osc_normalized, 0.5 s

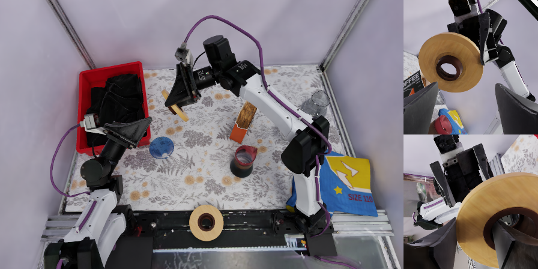R 298 125 339, -20 95 -23, 42 -13 -90, 43. L 253 199 317, 75 -53 41, -56 -17 81, 71. Camera -110 27 892, 48 1 -88, -1 -100 -2

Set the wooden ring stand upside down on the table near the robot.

[-0.046, 0.036, 0.084, 0.057, 0.077, 0.043, 1.00, 0.000, 0.000, 0.000, 0.000, 0.000, 0.000, -0.61]
